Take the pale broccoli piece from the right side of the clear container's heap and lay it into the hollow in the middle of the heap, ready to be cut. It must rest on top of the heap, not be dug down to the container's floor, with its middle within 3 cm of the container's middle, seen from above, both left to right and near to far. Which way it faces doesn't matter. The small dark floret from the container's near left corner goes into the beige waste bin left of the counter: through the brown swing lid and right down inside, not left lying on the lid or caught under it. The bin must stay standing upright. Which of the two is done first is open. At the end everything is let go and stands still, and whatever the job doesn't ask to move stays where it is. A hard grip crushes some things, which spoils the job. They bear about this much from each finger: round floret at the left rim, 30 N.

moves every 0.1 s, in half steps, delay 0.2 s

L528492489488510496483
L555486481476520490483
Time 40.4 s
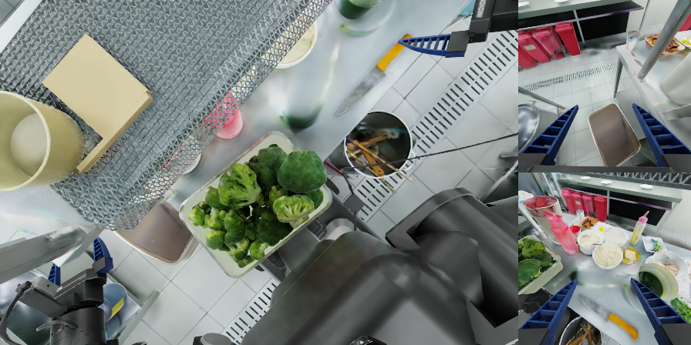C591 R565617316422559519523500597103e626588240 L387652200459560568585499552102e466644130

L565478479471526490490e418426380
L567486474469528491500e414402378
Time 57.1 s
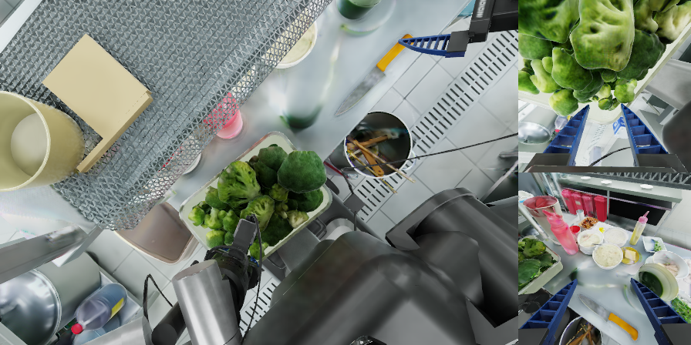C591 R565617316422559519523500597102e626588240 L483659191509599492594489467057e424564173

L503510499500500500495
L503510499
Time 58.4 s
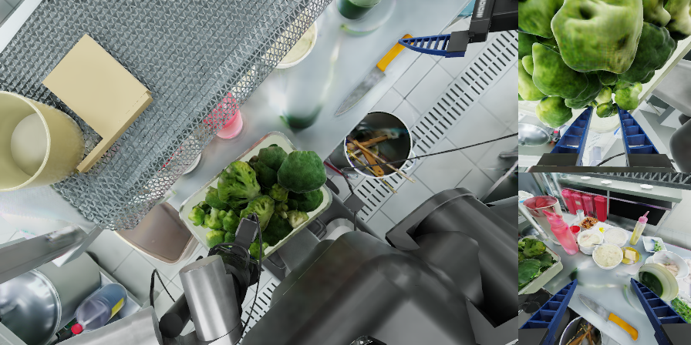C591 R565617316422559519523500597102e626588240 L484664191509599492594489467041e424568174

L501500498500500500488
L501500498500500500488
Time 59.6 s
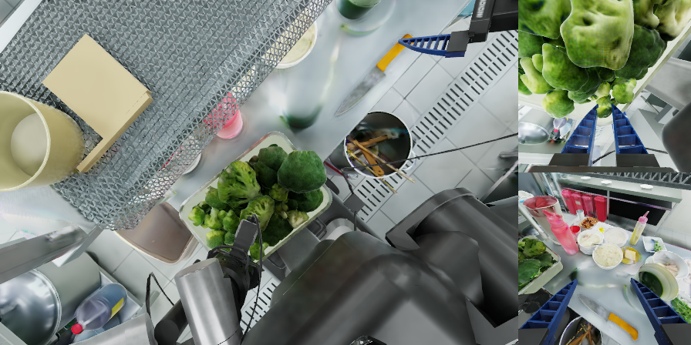C591 R565617316422559519523500597102e626588240 L484659190509599491594488468024e423564172

L434476489503488504500
L435488483501488503500
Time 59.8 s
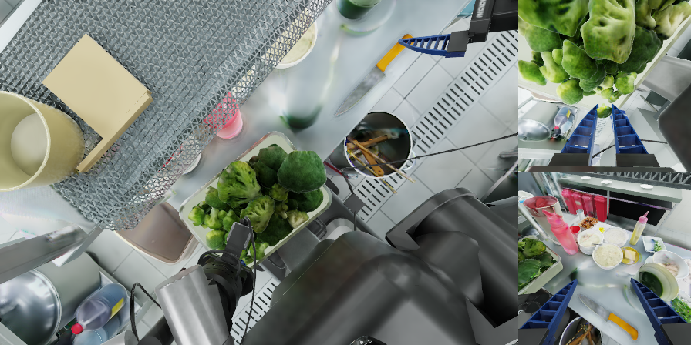C591 R565617316422559519523500597102e626588240 L480653190509599491594489469024e422560166

L434492480499488502500
L432492479499488502500
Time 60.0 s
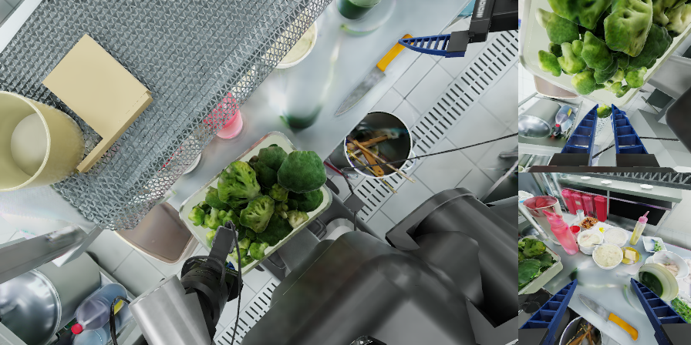C591 R565617316422559519523500597102e626588240 L473651189508599493596490472024e420558158

L435492483501488503500
L458496490501492503500
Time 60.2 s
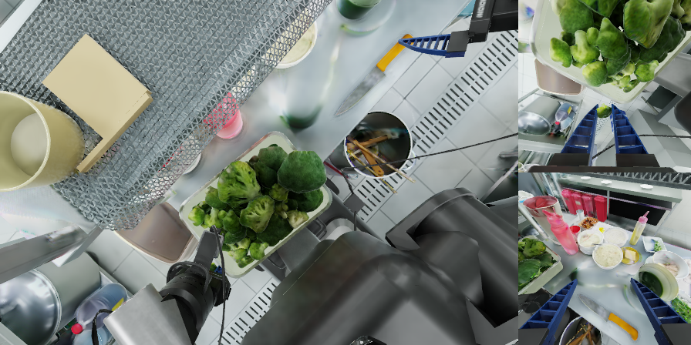C591 R565617316422559519523500597102e626588240 L466650187508599493596490475024e419557150

L467496490499492502500
L465496489499494502500
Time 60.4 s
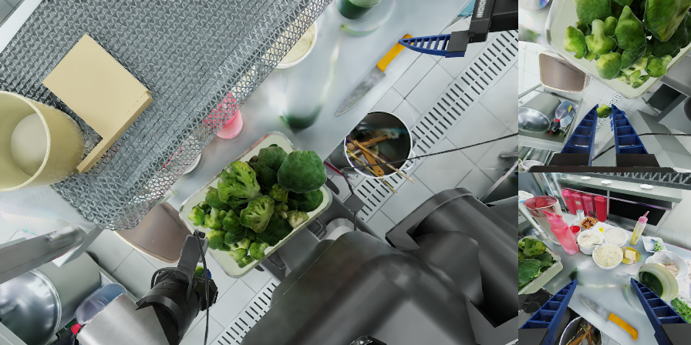C591 R565617316422559519523500597102e626588240 L461650186507600494597491479024e418557143

L464496491499494502500
L472498493500494500500
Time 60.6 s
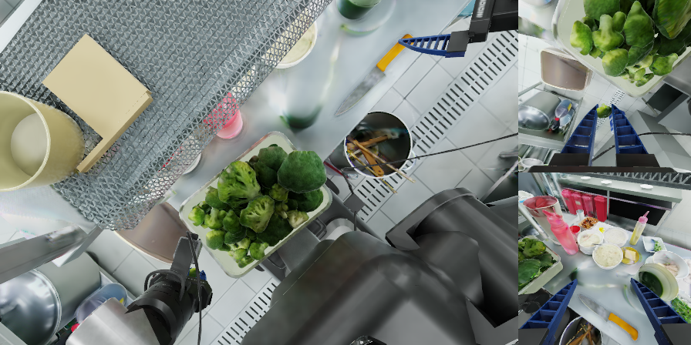C591 R565617316422559519523500597102e626588240 L458649185507600494598492480024e419557140

L477498493
L481498493500496500500
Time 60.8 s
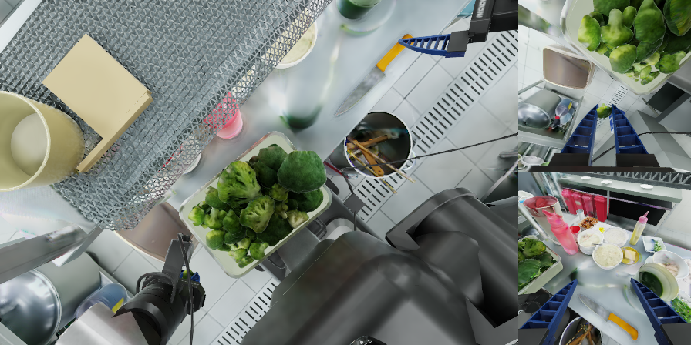C591 R565617316422559519523500597102e626588240 L455649184507600494598492482024e419556137

L485498495
L487498495499496502500
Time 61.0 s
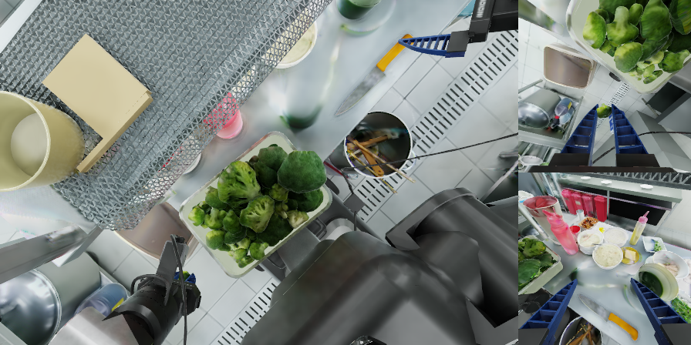C591 R565617316422559519523500597102e626588240 L453649183507600494598492483024e419556135

L487498495e505488494
L487498495e506488492
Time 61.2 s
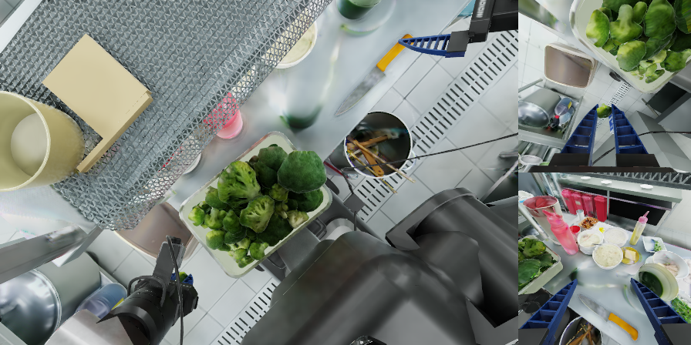C591 R565617316422559519523500597102e626588240 L451649183507600494598492484024e419556134

L487496500
L491498500
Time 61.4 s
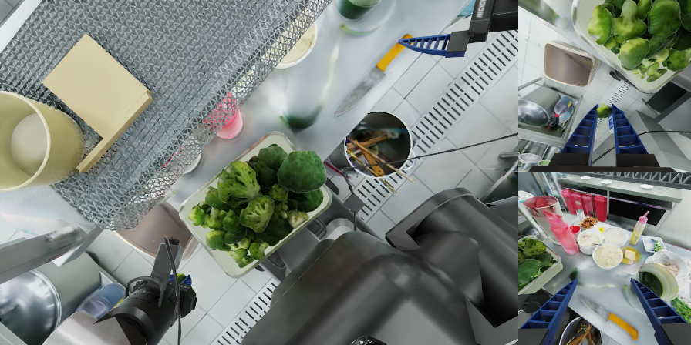C591 R565617316422559519523500597102e626588240 L450649182507600493599492485024e419556133

L496498500
hold
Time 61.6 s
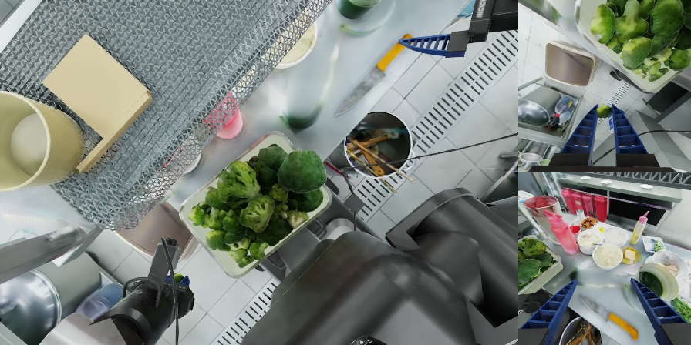C591 R565617316422559519523500597102e626588240 L449649182507600494599492485024e420555133

hold
L472510488503492504500
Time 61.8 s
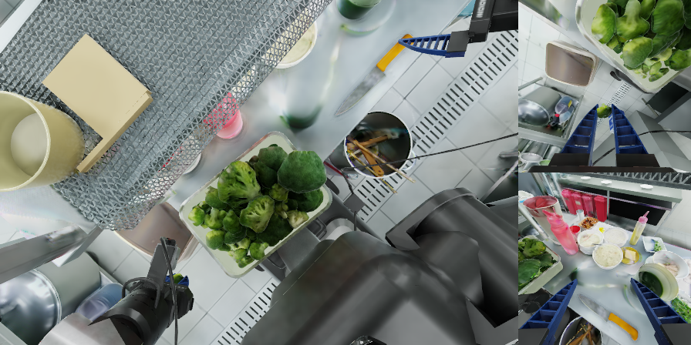C591 R565617316422559519523500597102e626588240 L449649182507600494599493485024e420555132

L447520475504488505500
L439526465503486504500
L462516478501490503500
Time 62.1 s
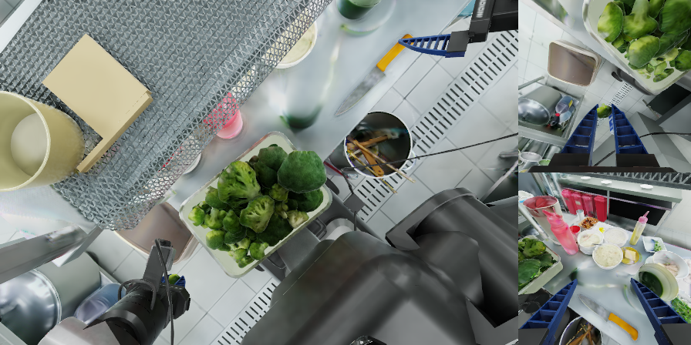C591 R565617316422559519523500597102e626588240 L446650181505600495599494487024e420555129

L466526483503490504500
L459542484504488505500
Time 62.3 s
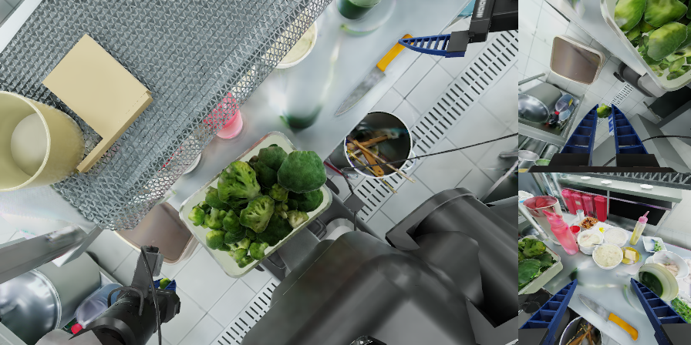C591 R565617316422559519523500597102e626588240 L440652178504600496600496491024e421556124

L452552476504486505500
L471532483504492502500
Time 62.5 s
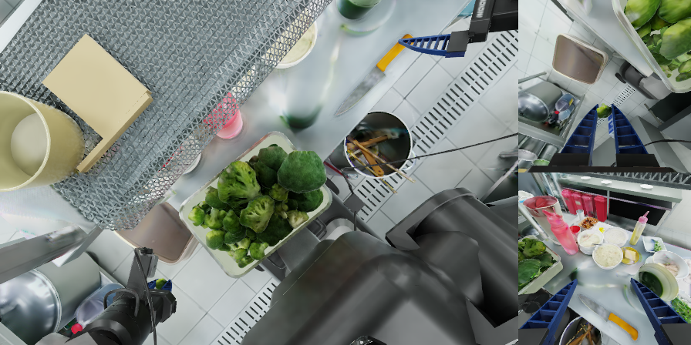C591 R565617316422559519523500597102e626588240 L435656176502600498600498496024e422558121

L480540487503492504500e498526486
L478558495506490505500e494534495
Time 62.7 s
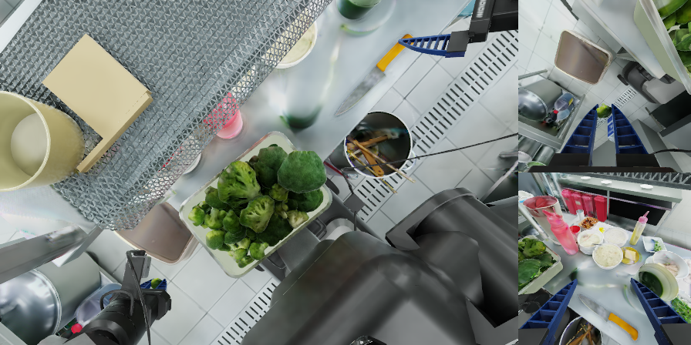C591 R565617316422559519523500597102e626588240 L432660175501600500600499499024e422559119

L479570492506488505500
L488544494504492502500
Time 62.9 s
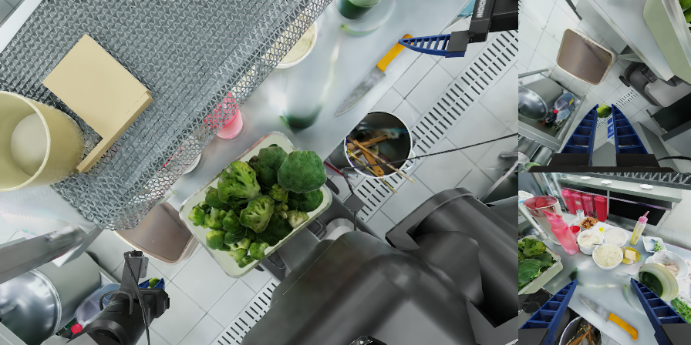C591 R565617316422559519523500597102e626588240 L430664174499600502600501501024e422561118

L495546497504496502500
L491562504506494505500
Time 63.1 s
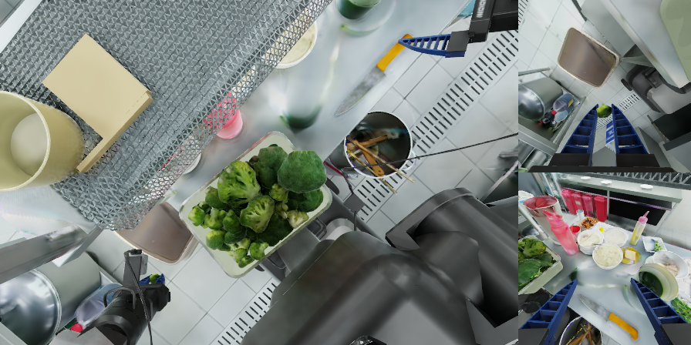C591 R565617316422559519523500597102e626588240 L428671173497600504600502506024e421564118

L496574498504492505500
L499548497e496540500
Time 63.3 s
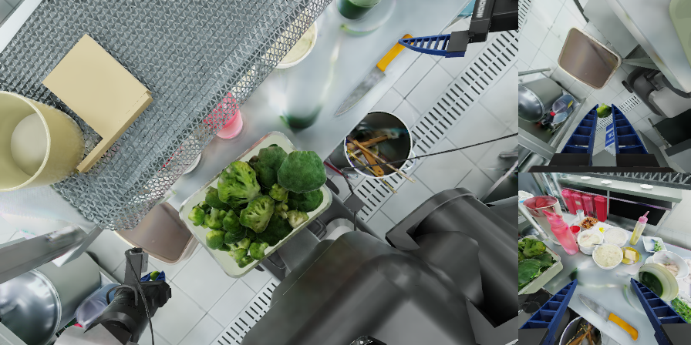C591 R565617316422559519523500597102e626588240 L426677175495600507600505508024e420567119

L498548499504496502500e497544496
L492562507508492506500
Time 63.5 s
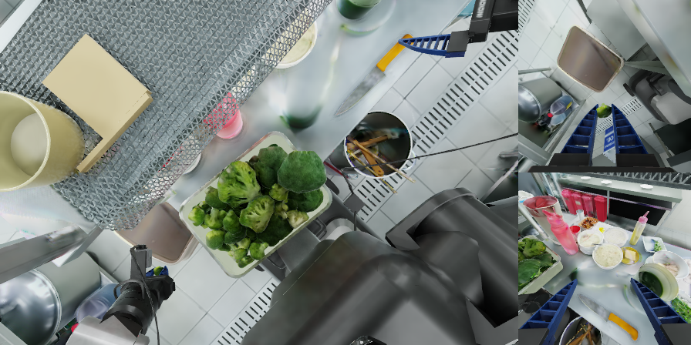C591 R565617316422559519523500597102e626588240 L426681175494599508599506510024e419570120

L496574503506492505500
L501548498
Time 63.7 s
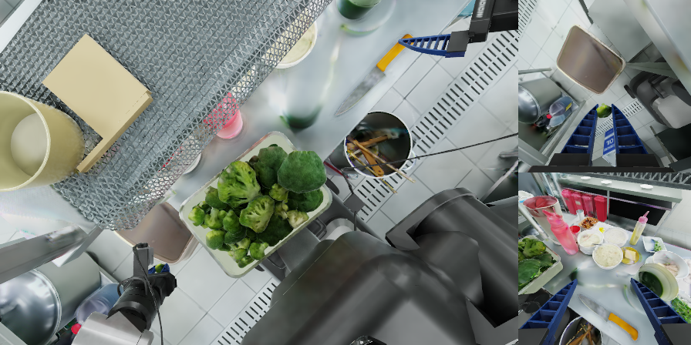C591 R565617316422559519523500597102e626588240 L425686175491599510599507512024e419575120

L498548499504496502500
L491562504508494506500
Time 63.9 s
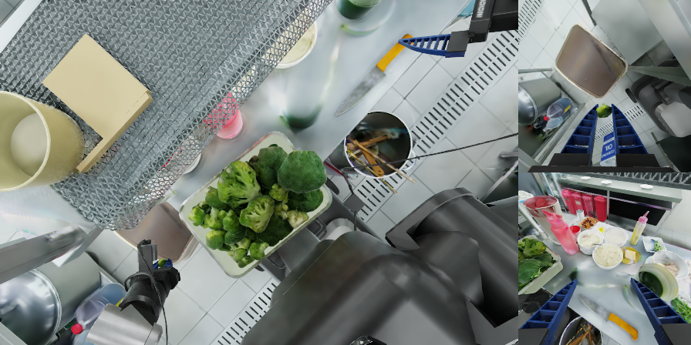C591 R565617316422559519523500597102e626588240 L425694175490599511599509515024e418580122

L495574502506492505500
L501550498504494502500
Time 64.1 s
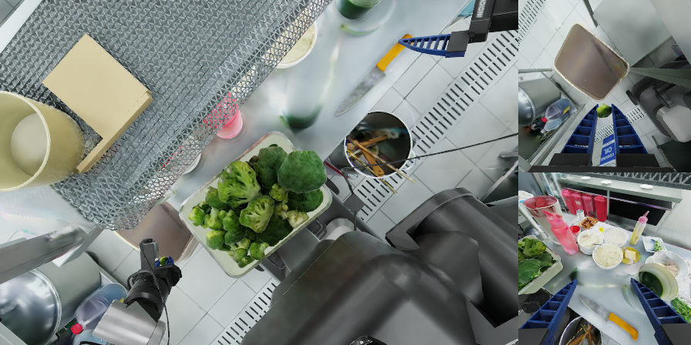C591 R565617316422559519523500597102e626588240 L423698176487598514598510516024e418583123

L497548501505496503500e513552491
L490560506506494505500e520566488
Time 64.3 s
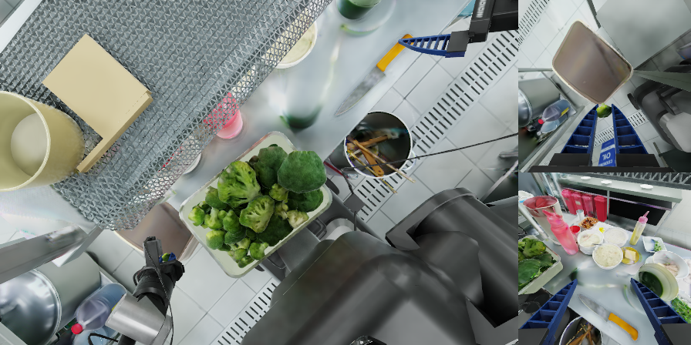C591 R565617316422559519523500597102e626588240 L423705176486598515597511520024e419589123

L496574500506490505500
L499548502505494503500
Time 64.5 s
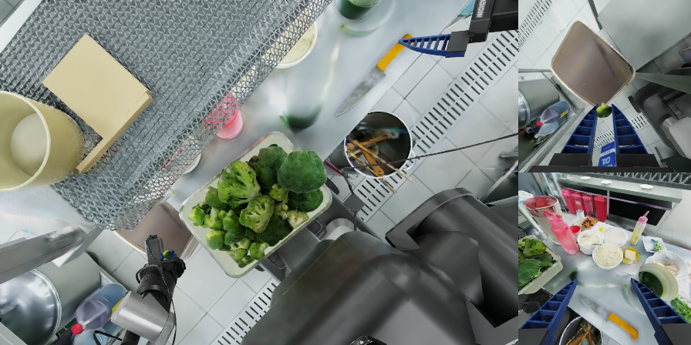C591 R565617316422559519523500597102e626588240 L422709177483597517597513521024e420593123

L499548502505496503500
L490560506506494505500e533566488
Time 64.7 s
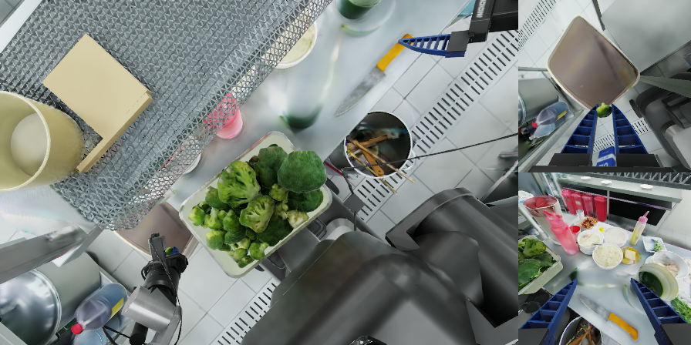C591 R565617316422559519523500597102e626588240 L422716177481596519596514524024e422599123

L496574503506492505500e546580485
L498546499505492503500
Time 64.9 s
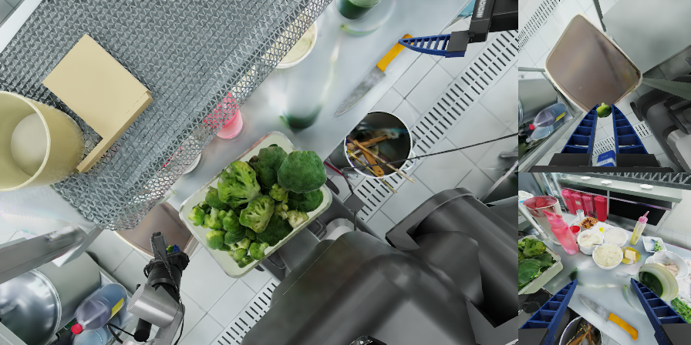C591 R565617316422559519523500597102e626588240 L420721178479596521596515525024e424604122

L494546504504496502500
L483558512503496504500
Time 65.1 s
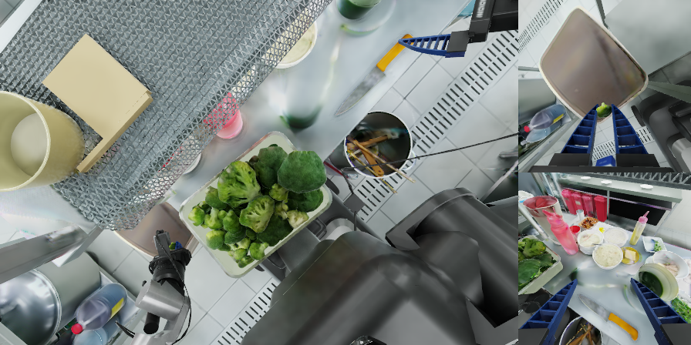C591 R565617316422559519523500597102e626588240 L420727178477595522595516528024e428611121

L490546506e536548500
L490534506e533540497
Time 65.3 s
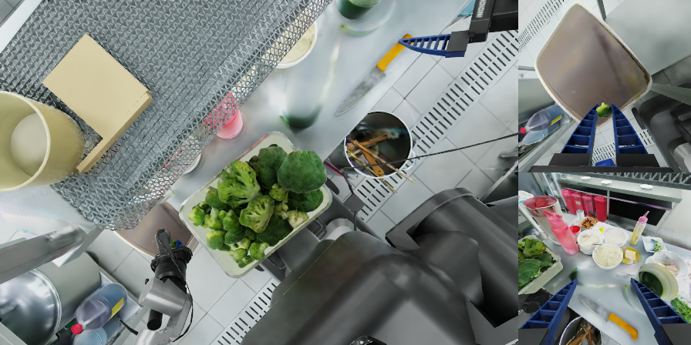C591 R565617316422559519523500597102e626588240 L419732179476594523594517529024e430615122

L485540508
L483546512
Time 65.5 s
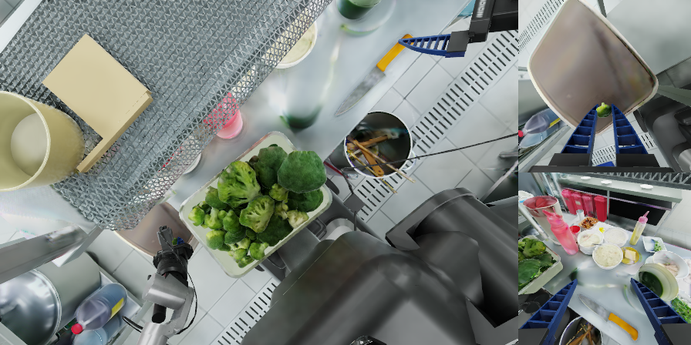C591 R565617316422559519523500597102e626588240 L418736180475594523594517529024e433620123

L482544513
L487524507
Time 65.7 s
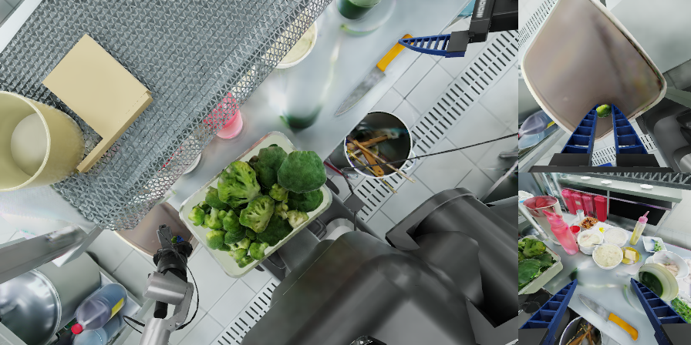C591 R565617316422559519523500597102e626588240 L417741180475594523594517530024e435623124

L490520506
L489526508
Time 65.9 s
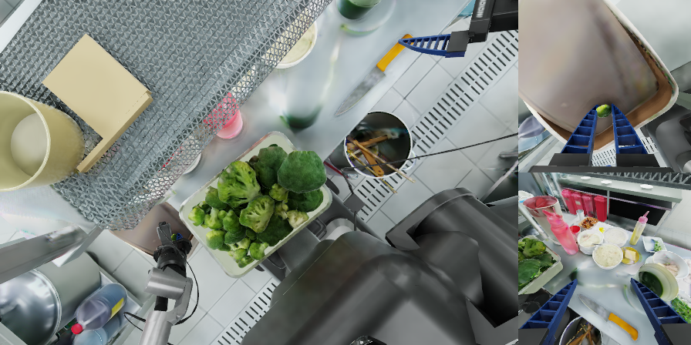C591 R565617316422559519523500597102e626588240 L415745181475594523594517530024e437626128

L490526511e519522521
L495514506e513514509
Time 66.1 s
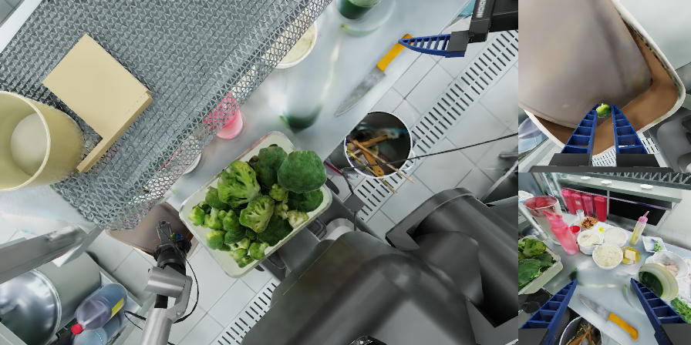C591 R565617316422559519523500597102e626588240 L414747182475594523594517530024e437627129

L495512504
L495514502
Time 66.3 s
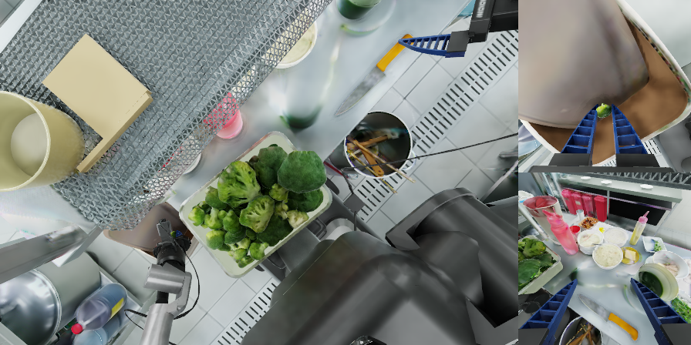C591 R565617316422559519523500597102e626588240 L413749183475594523594518530024e439628131

L495514504
L495512506
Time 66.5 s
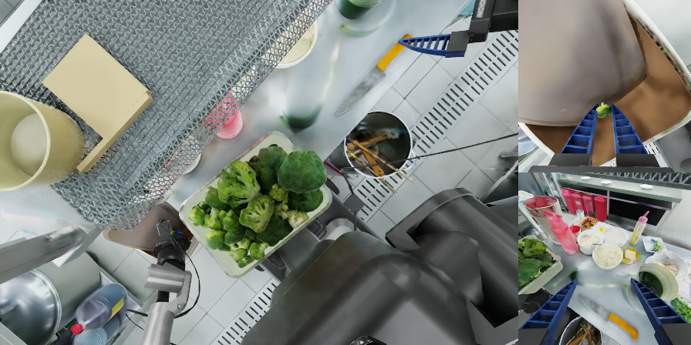C591 R565617316422559519523500597102e626588240 L413751183475594523594517530024e440630132

L495510504
L495510504
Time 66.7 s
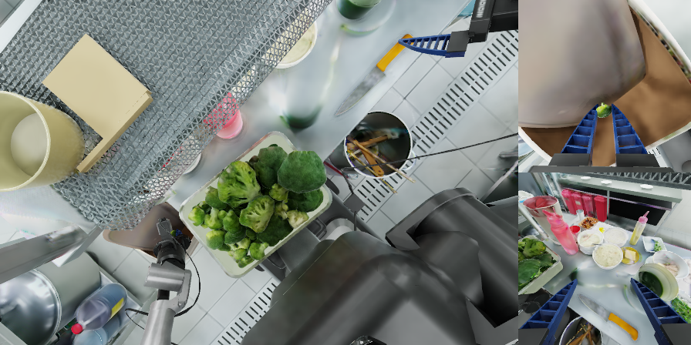C591 R565617316422559519523500597102e626588240 L412752183475594523594517530024e440630134

L495510504
L495508504
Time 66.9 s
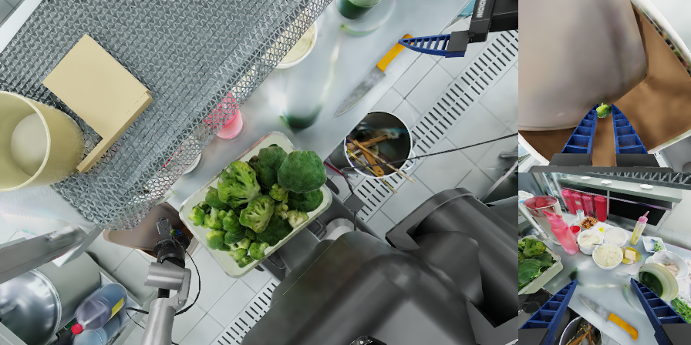C591 R565617316422559519523500597102e626588240 L412753183475594523594517530024e441631135

L498502504
hold
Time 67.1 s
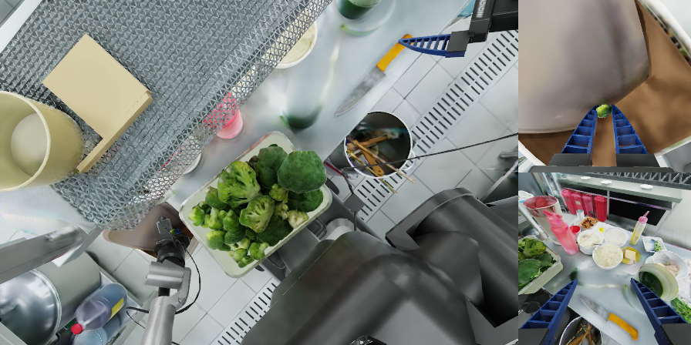C591 R565617316422559519523500597102e626588240 L411754183475594523594517530024e441631136

hold
hold
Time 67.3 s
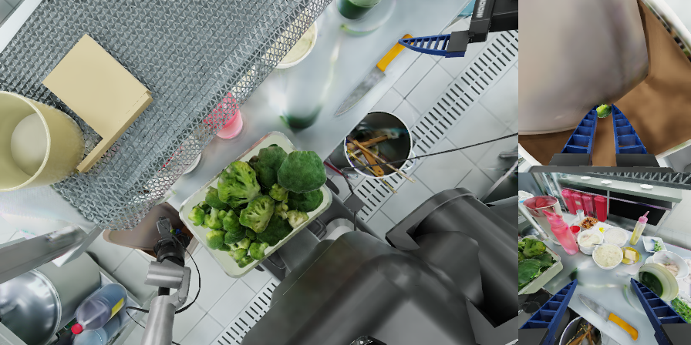C591 R565617316422559519523500597102e626588240 L412754184475594523594517530024e441632136

hold
hold
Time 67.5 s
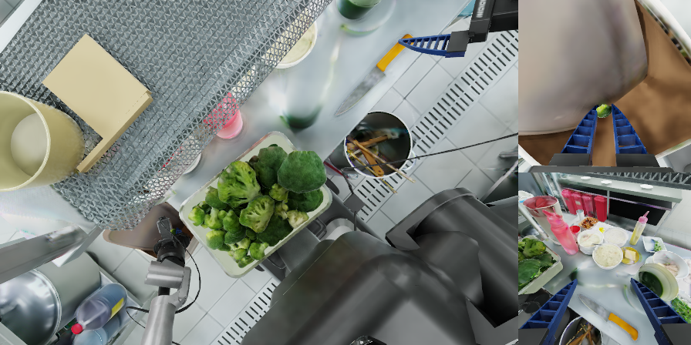C591 R565617316422559519523500597102e626588240 L412754184475594523594517530024e441632136

hold
L500496500500500500540
L501494498500500500540
L502492496500500500529
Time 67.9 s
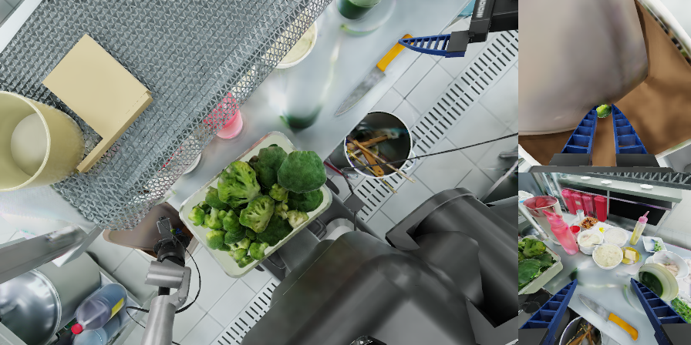C591 R565617316422559519523500597102e626588240 L412754184475594523594517530029e441631136

L503492495500498500509
L503492495
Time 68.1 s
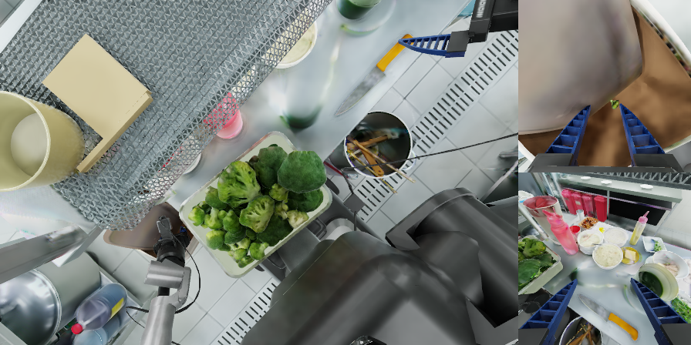C591 R565617316422559519523500597102e626588240 L412753184475594523594517530058e441631136

L503492495
L514464487
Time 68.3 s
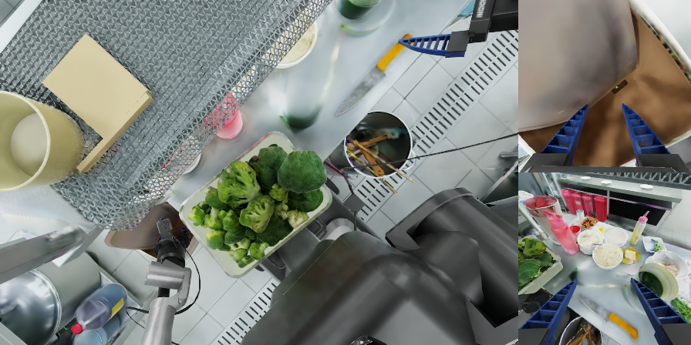C591 R565617316422559519523500597102e626588240 L412752184475594523594517531063e440631134

L526434480
L531414478
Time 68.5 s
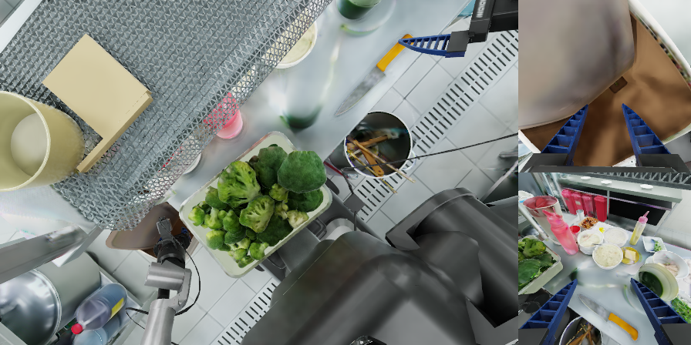C591 R565617316422559519523500597102e626588240 L413751183475594523594517531063e440629132

L531406480
L523398485e488448431
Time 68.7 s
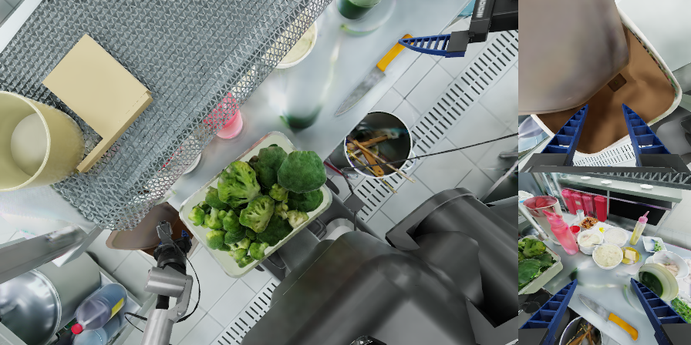C591 R565617316422559519523500597102e626588240 L416743181475594523593517531063e437625125

L518396487e489446438
L517394488
